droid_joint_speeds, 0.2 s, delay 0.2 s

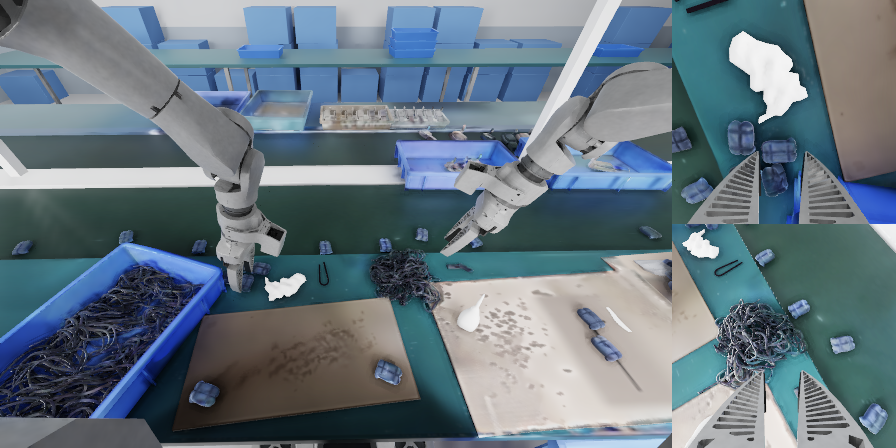R joints 52 -68 -140 -108 59 -39 36, 359 -262 112, 15 31 -94, 90 -44 0, 44. L joints -51 24 153 -110 -55 38 -30, 315 255 37, 4 20 -98, -98 20 0, 54. Base. Camera -108 23 596, 75 -1 -67, -1 -100 0

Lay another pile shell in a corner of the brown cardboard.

[0.00, 0.00, 0.00, 0.00, 0.00, 0.00, 0.00, 0.62, 0.05, 0.00, 0.01, 0.03, 0.01, -0.01, 0.02, 0.54, 0.000, 0.000, 0.00]
